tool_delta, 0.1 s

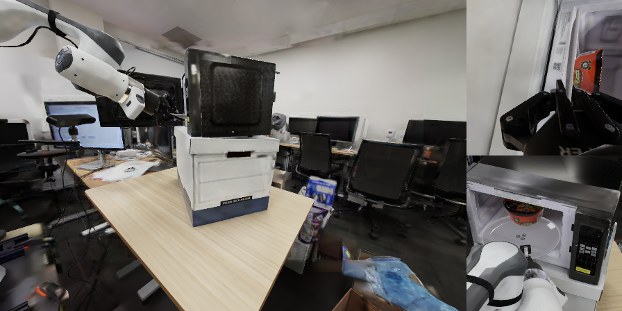R -230 11 685, 54 37 76, 22 -93 29, 9. Camera 388, 1 24 97, 100 -5 0

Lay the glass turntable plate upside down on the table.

R502512478502494504491
